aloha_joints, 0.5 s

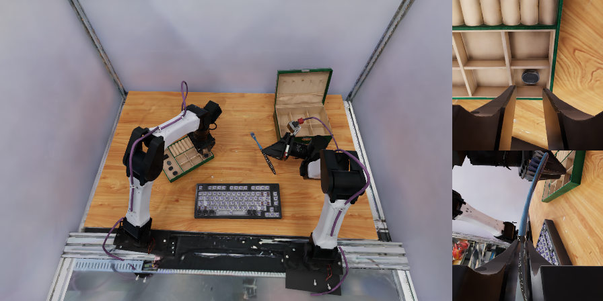R joints 3 118 46 77 -75 78, 354 -115 134, 21 98 2, 29 -4 -96, 9. L joints -26 120 96 -60 -14 -65, 376 136 50, 18 17 -97, 65 -76 -1, 29. Camera -146 -47 954, 50 9 -86, 13 -99 -3
[-0.454, 2.095, 1.678, -1.046, -0.236, -1.134, 0.33, 0.048, 2.052, 0.806, 1.344, -1.309, 1.360, 0.10]

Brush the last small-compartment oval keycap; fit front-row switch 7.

[-0.453, 2.098, 1.646, -1.012, -0.233, -1.129, 0.32, 0.042, 2.051, 0.807, 1.342, -1.308, 1.359, 0.00]
